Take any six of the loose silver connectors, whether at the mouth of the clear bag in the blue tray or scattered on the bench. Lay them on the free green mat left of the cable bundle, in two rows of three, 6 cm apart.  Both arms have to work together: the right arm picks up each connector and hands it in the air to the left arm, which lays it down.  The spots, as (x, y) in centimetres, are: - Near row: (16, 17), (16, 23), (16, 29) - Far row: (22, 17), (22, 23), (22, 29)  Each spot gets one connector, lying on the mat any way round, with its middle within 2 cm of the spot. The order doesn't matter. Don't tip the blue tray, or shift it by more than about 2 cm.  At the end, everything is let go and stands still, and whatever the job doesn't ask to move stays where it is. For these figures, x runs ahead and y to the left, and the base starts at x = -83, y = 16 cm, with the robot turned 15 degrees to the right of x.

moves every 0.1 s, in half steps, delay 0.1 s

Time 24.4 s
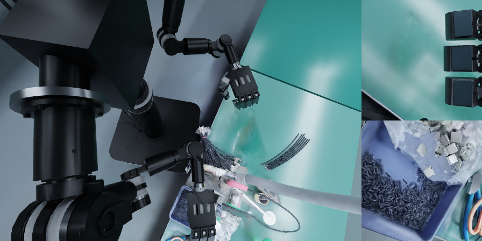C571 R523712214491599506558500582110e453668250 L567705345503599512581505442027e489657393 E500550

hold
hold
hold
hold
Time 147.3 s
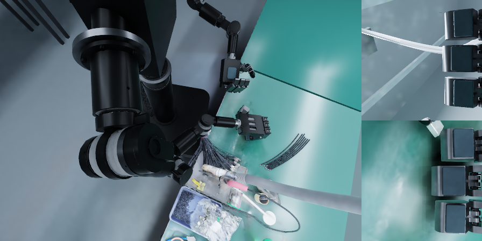C571 R590731318482598500426486566011e484671266 L586686365540422451438516423024e521670482 E500550

R500488500
R500484502
R500478502
R500474500
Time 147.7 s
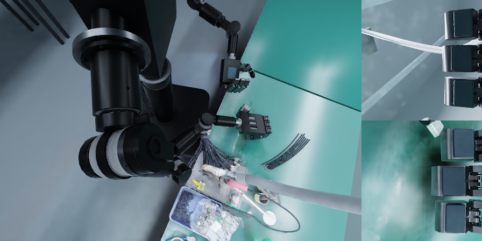C571 R590728318482598500426487566011e483671266 L586686365540422451438516423024e521670482 E500550

R500486500
hold
hold
hold
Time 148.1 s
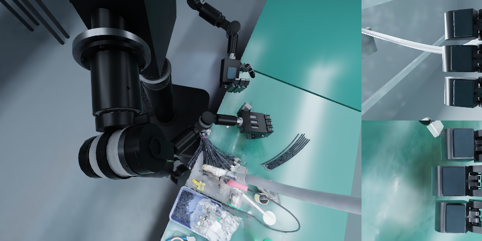C571 R590725318483598501426486566011e483672266 L586686365540422451438516423024e522670482 E500550

R500486502 L500506498498500511500
R499472504 L499508496498502519500
R496444519 L496514491499504535500
R495422534 L495520487498506549500
R492410551 L495520485499506551500
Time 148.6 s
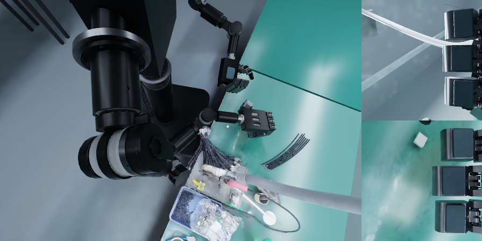C571 R589716320482598499426487566011e481672268 L586688364554432451435502424024e524670480 E500550

R491402561 L497518484499506551500
R500500500500500500500 L500500500500500500500
R500500500 L500500500500500500500
R497478503 L498512498502502518500
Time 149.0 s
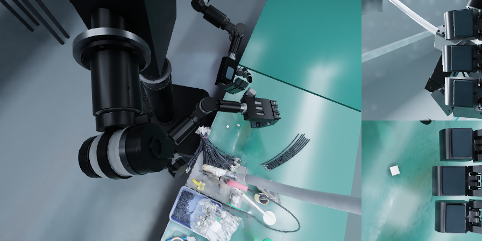C571 R588706326482598499426487566011e481671274 L586691362567444450434488426024e527670477 E500550

R500480518
hold
hold
hold
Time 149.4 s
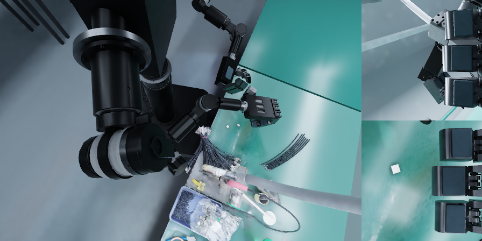C571 R588702328483599500426487566011e481671275 L586692362569448449435485426024e528670477 E500550

R498514492499494494500
R499528484495486487500
R497550468487474478508
R495566456486466470508
R495574446481464469505
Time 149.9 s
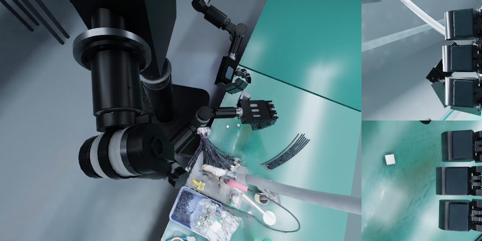C571 R587712324499600494414502552017e482671259 L586692363569448449435485426024e528670477 E500550

R497572447479464468506
R500556463485476477500
R501544477489488488500e500498492
R503528493497494495500e486506513
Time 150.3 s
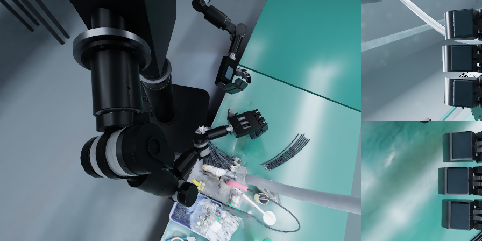C571 R587724316516598486409520535022e487669243 L586692362569448449434485426024e528670477 E500550

R498522498
R498514500
R500506500
Re482506512
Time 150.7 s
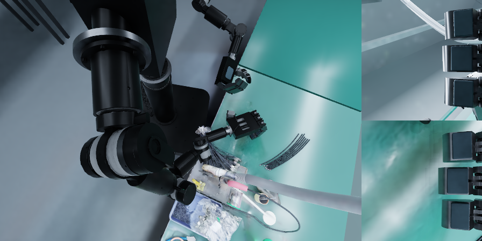C571 R587727316518597487408522534022e485670246 L586692362569448449434485426024e528670477 E500550

Re479508515
hold
hold
hold
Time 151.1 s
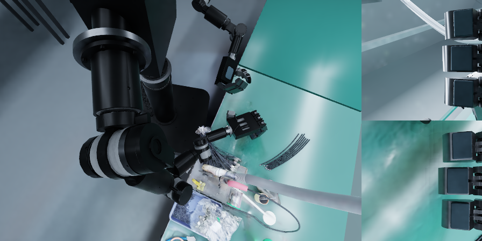C571 R587727316519597487408522534022e483670247 L586692362569448449434485426024e528670477 E500550

hold
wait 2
R500502502
R494502501500510500500
R490500500500522500500
